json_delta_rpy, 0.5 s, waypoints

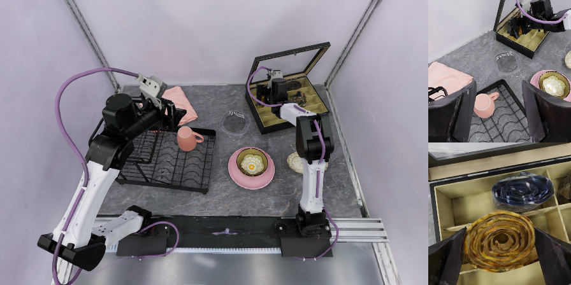R 603 -225 72, 86 6 -51, 7 -100 1, 84. L 288 146 404, 78 -60 -19, -61 -79 0, 56. Camera -161 11 969, 50 2 -87, 1 -100 -2

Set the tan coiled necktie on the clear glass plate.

{"right": {"position": {"x": -1.6, "y": -0.1, "z": -8.8}, "rotation": {"roll": 0.6, "pitch": 0.0, "yaw": -0.6}}, "left": {"position": {"x": -0.5, "y": 0.2, "z": 0.4}, "rotation": {"roll": -0.1, "pitch": 0.0, "yaw": 0.1}, "grip": 0.68}}
